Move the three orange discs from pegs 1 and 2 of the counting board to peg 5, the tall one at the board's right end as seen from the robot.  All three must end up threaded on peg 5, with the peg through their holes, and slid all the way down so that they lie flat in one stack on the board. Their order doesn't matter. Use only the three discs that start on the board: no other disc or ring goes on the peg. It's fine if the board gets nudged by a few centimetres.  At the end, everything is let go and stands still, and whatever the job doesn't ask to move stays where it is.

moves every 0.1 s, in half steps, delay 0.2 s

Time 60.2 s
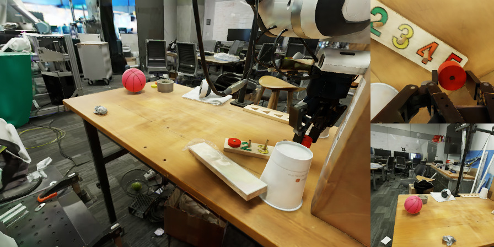C526 R574558344497600502597502525036e466457307

R503498502
hold
hold
hold
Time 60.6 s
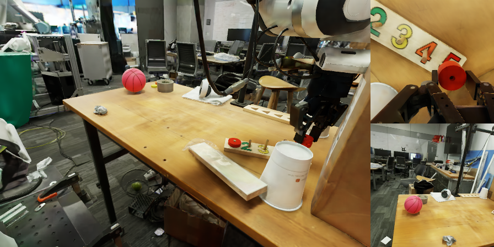C526 R574558344498600502597502525036e466457307

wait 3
R490504501
R483510504
R475518506
R470524507
R467530508
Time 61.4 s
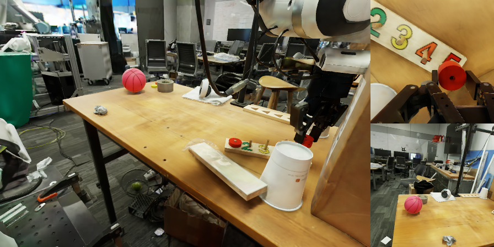C526 R574559344497600502597502526036e466458307

R470532507
R473532505
R479530503
R483526501
